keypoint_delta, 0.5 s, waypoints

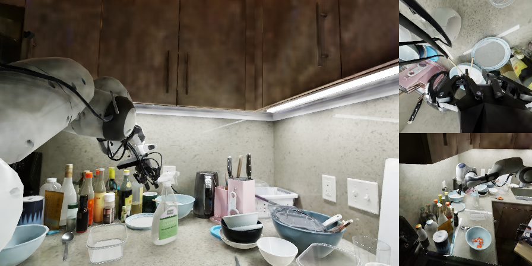R -225 200 957, 35 92 17, -90 28 34, 46. Camera 383, 0 -7 100, 100 -3 0

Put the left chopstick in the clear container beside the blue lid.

R529578510504500496496502501
